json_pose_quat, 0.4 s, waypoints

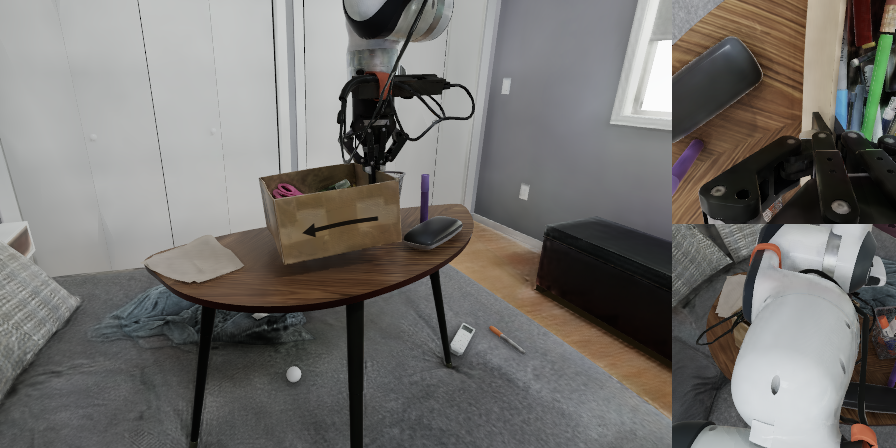R 626 169 135, -4 -1 -100, 26 96 -2, 5. Camera 27 603 285, 82 -48 -30, -51 -86 -2
{"arm": {"position": [0.626, 0.169, 0.135], "rotation": [0.019, -0.133, -0.991, 0.006], "gripper": 0.005}}

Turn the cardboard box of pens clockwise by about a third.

{"arm": {"position": [0.595, 0.178, 0.123], "rotation": [0.001, -0.386, -0.923, 0.001], "gripper": 0.000}}
